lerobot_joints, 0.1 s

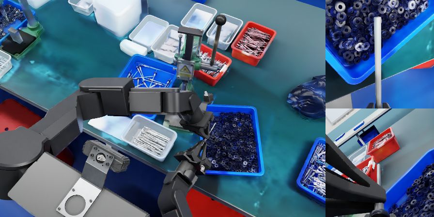R joints -6 17 48 -115 -55 -52 -24, 410 -104 164, 100 -3 1, -2 -82 -58, 13. L joints 62 -8 -69 88 108 64 -50, 442 -101 174, -1 -53 -85, -3 -85 53, 6. Camera -81 -236 1137, 47 27 -84, 50 -86 0
{"right_j1.pos": -5.8, "right_j2.pos": 17.5, "right_j3.pos": 48.1, "right_j4.pos": -115.0, "right_j5.pos": -55.4, "right_j6.pos": -52.3, "right_j7.pos": -23.5, "right_grip.pos": 13, "left_j1.pos": 61.7, "left_j2.pos": -8.0, "left_j3.pos": -68.8, "left_j4.pos": 87.6, "left_j5.pos": 107.9, "left_j6.pos": 63.6, "left_j7.pos": -50.4, "left_grip.pos": 6}

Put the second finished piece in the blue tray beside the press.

{"right_j1.pos": -6.7, "right_j2.pos": 17.4, "right_j3.pos": 47.5, "right_j4.pos": -113.8, "right_j5.pos": -55.8, "right_j6.pos": -51.8, "right_j7.pos": -23.4, "right_grip.pos": 0, "left_j1.pos": 61.7, "left_j2.pos": -8.1, "left_j3.pos": -69.2, "left_j4.pos": 87.8, "left_j5.pos": 108.1, "left_j6.pos": 62.7, "left_j7.pos": -50.9, "left_grip.pos": 0}
